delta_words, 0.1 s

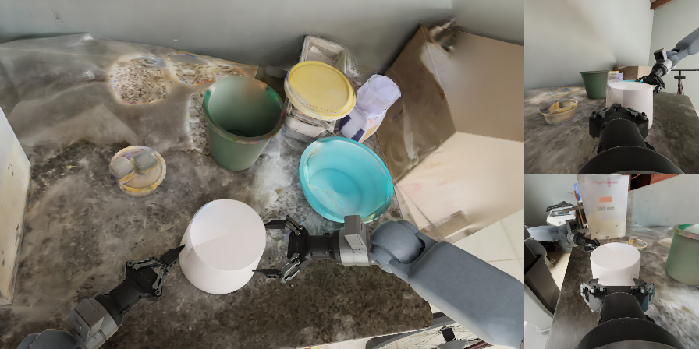R 183 775 277, -82 57 10, 15 5 99, 102. L 26 772 264, 65 15 75, 76 1 -65, 0. Camera 857, 21 84 50, 97 -25 0

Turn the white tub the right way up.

R left 14 up 19 near 5 tipnear 5 ccw 1 tipleft 5 close 2 L right 7 up 17 near 3 cw 1 tipright 1 open 1
